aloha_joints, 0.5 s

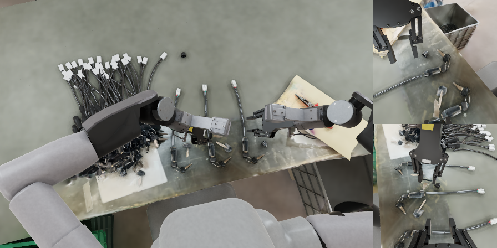R joints 48 105 -62 -126 55 10 46, 313 -215 153, 28 66 -70, 95 -29 10, 31. L joints -92 28 104 -101 -45 22 -47, 327 -89 99, -17 -54 -82, -87 47 -13, 29. Camera 119 39 997, 28 -7 -96, -25 -97 0
[-1.613, 0.496, 1.810, -1.762, -0.785, 0.384, -0.822, 0.41, 0.839, 1.835, -1.074, -2.191, 0.956, 0.169, 0.795, 0.44]

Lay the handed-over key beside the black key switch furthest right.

[-1.557, 0.478, 1.755, -1.749, -0.897, 0.481, -0.735, 0.00, 0.840, 1.809, -1.074, -2.222, 0.996, 0.219, 0.750, 0.42]
